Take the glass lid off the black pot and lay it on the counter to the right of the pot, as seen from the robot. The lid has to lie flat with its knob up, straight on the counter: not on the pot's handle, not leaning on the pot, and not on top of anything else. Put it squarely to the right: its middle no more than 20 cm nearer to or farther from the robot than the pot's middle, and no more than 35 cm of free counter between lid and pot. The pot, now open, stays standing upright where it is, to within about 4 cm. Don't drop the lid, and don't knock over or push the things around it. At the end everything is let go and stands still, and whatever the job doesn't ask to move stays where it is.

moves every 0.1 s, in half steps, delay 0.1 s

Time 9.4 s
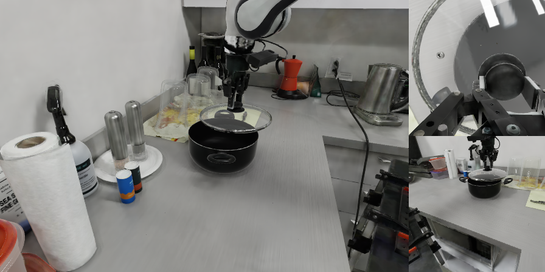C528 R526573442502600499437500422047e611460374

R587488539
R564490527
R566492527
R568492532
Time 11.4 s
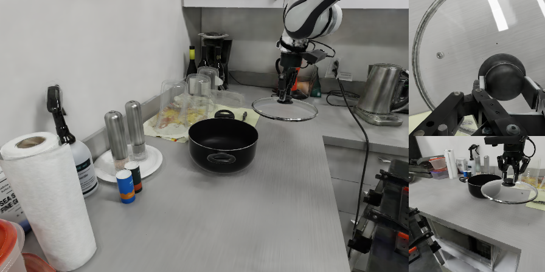C528 R576577468501600498437499422047e627454379

R502592512
R500594512
R498580512
R498582512
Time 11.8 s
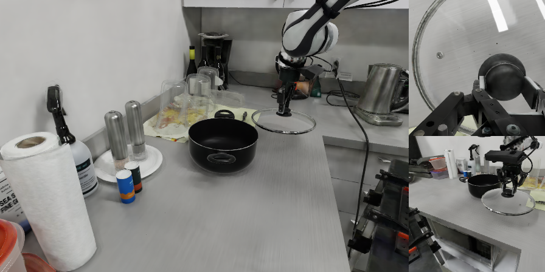C528 R577590469501600498437499422047e624459384

R498584512
R498580512
R496574513
R496560513
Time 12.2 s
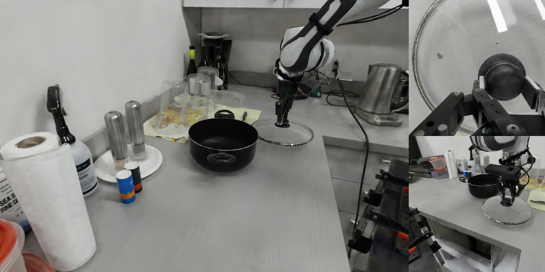C528 R578602468501600498437499422047e622464388

R493546515
R493530517
R491522517
R491514517
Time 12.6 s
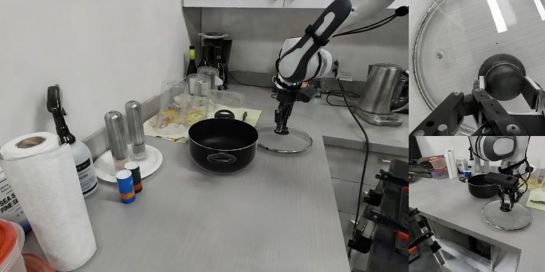C528 R578609468502600498437499422047e620467391

R491510515
R492508513504500503520
R494506513504500503520
R494506513504500503520
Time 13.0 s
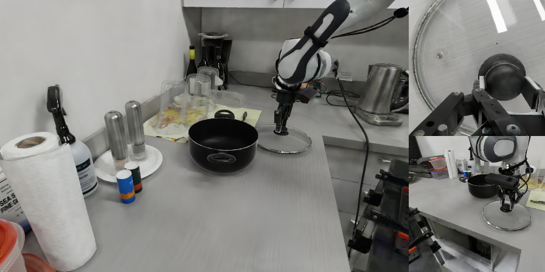C528 R578609469501600499437500422050e620468391

R497510508502500502512
R500514500
R503516496
R503514496
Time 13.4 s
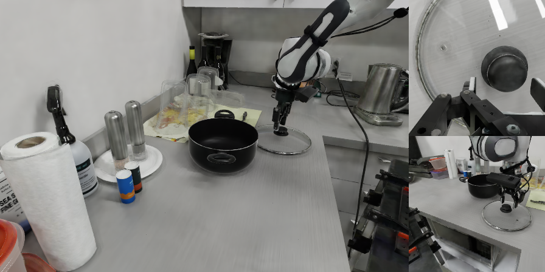C528 R577609470500600500437500422067e620468392

R500508498
hold
hold
hold
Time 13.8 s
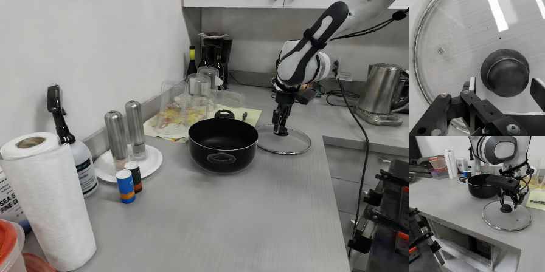C528 R577611470500600500437500422067e619469392

hold
R500478500500500500522
R500458498500500500522
R503418496500500500518
R505380493498500498509
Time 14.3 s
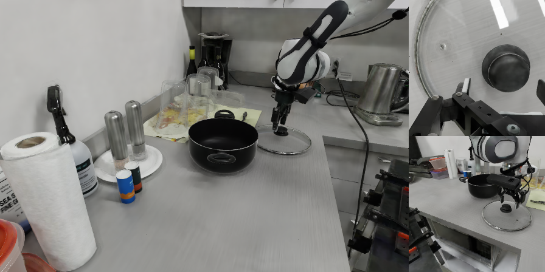C528 R576609471499600501437500422083e620468391

R508366487
R511366484
R515406482
R517448481
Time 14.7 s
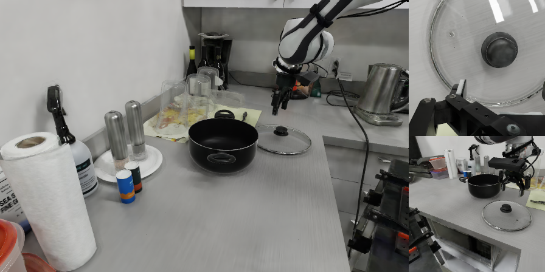C528 R575592473498600501437499422088e623462387

R520482479
R520498479497500493500
R519500481
R519498483
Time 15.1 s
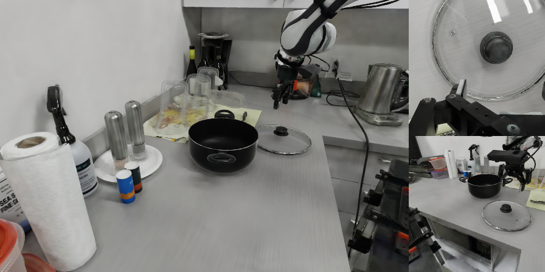C528 R575588472498600500437499422088e625459384

R516494487
R512492490
R507490493
R501492496
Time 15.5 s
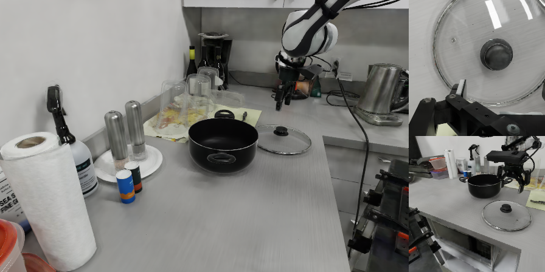C528 R577589470500600499438499422088e625459384

R498496498
hold
hold
R500504502
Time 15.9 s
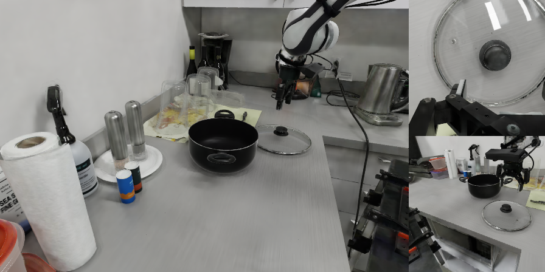C528 R577587470501600499438500422088e625458383

R499504504
R499502504
R499502504
R499502504
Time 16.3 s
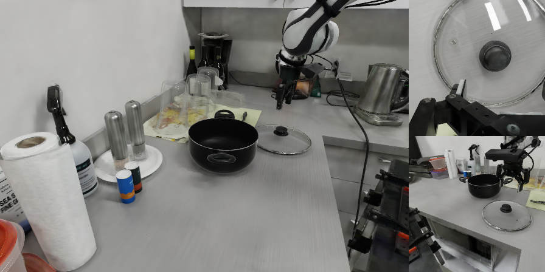C528 R577587470501600499437500422088e625458383

R499502504
R497502504
R497502504
R497502504
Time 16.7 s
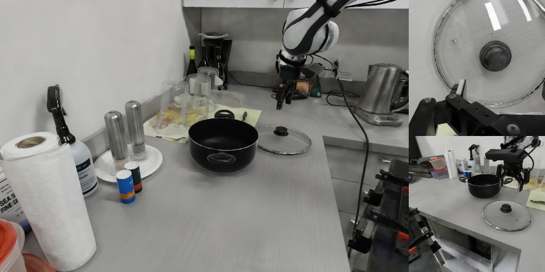C528 R577587470501600499437500422088e625458383

R498502502
R498502502
R497502504
R497502504
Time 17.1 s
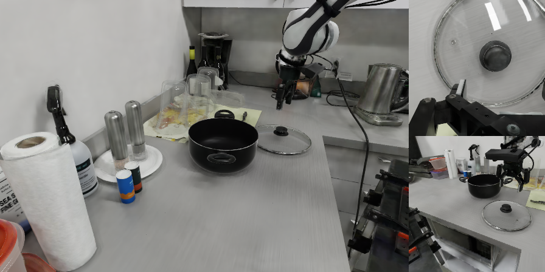C528 R577587470501600499437500422088e625458383

R497502504
R497502504
R497502504
R498502502
done
